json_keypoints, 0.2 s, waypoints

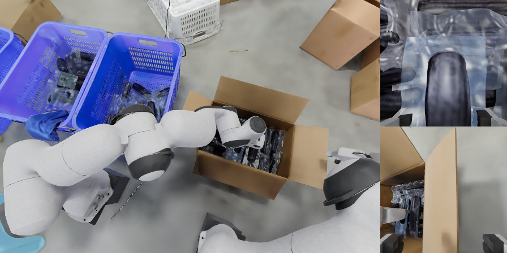R 495 -631 289, 10 60 -80, 4 -80 -59, 78. L 464 -259 128, 0 0 -100, 6 -100 0, 56. Camera 154 -103 1036, 31 12 -94, 38 -93 0
{"right": {"points": [483.4, -702.8, 384.7, 493.4, -592.0, 318.2, 497.4, -670.6, 259.9]}, "left": {"points": [463.6, -258.8, 247.7, 466.4, -296.8, 127.8, 461.7, -220.8, 127.7]}}

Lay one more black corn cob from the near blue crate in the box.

{"right": {"points": [483.2, -702.8, 384.6, 493.2, -592.0, 318.2, 497.2, -670.7, 259.9]}, "left": {"points": [463.5, -258.7, 256.4, 466.2, -296.4, 136.4, 461.5, -220.6, 136.5]}}
